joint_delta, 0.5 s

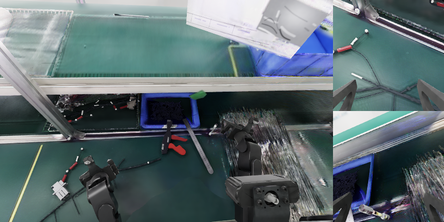R joints 0 -4 -8 -114 -14 -7 44, 443 -235 182, 93 -2 -36, -14 -93 -33, 99. L joints -20 -6 23 123 14 12 -56, 285 389 121, 70 32 -64, 46 -88 6, 83. Camera 69 159 814, 59 -9 -80, -8 -100 6

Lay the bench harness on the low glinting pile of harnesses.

L460480590496535534463495
